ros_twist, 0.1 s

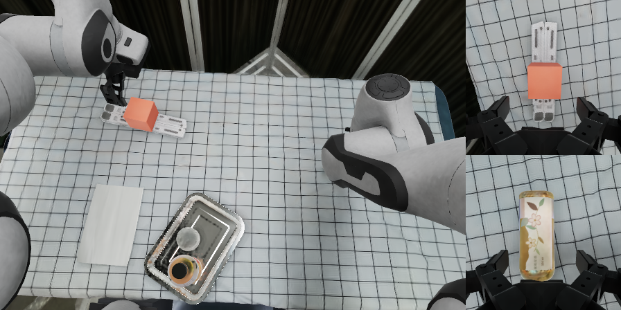R 461 -337 105, -6 -26 -96, -99 16 1, 85. L 582 290 185, 0 0 -100, -99 15 0, 85. Camera 167 0 845, 36 1 -93, 8 -100 2

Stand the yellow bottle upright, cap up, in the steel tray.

right_twist: {linear: {x: 0.001, y: -0.003, z: 0.005}, angular: {x: 0.02, y: -0.02, z: 0.00}}
right_gripper: {position: 0.085}
left_twist: {linear: {x: 0.000, y: 0.000, z: 0.000}, angular: {x: 0.00, y: 0.00, z: 0.00}}
left_gripper: {position: 0.085}
